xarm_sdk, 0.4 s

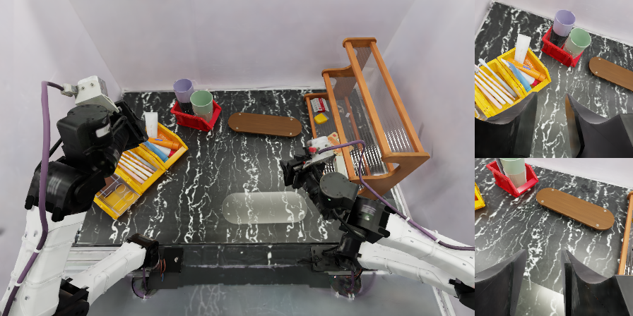R 221 -122 259, 92 36 -13, 37 -93 -1, 39. L 252 268 384, 94 10 -33, 18 -95 24, 29. Camera -123 11 849, 51 2 -86, 0 -100 -2
right.set_servo_cartesian([221.2, -122.1, 258.5, -175.2, -82.4, 16.7])
right.set_gripper_position(368)
left.set_servo_cartesian([252.1, 268.5, 383.9, 144.0, -65.9, 44.3])
left.set_gripper_position(272)

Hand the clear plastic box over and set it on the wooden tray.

right.set_servo_cartesian([216.7, -94.3, 231.3, -229.8, -84.6, 72.4])
right.set_gripper_position(360)
left.set_servo_cartesian([229.1, 299.4, 332.8, 154.4, -58.8, 44.3])
left.set_gripper_position(268)
